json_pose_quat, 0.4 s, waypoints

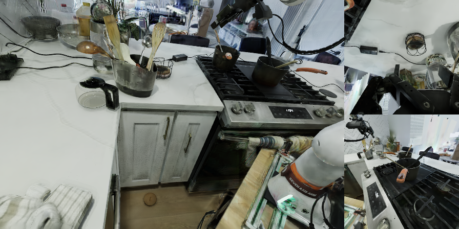R 575 -122 322, 59 2 -81, -3 100 1, 71. Camera 214 620 451, 43 -65 -63, -74 -65 16
{"arm": {"position": [0.575, -0.122, 0.322], "rotation": [0.311, -0.011, 0.950, 0.008], "gripper": 0.071}}

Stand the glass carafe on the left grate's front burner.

{"arm": {"position": [0.597, 0.046, 0.290], "rotation": [0.267, -0.090, 0.959, 0.021], "gripper": 0.070}}
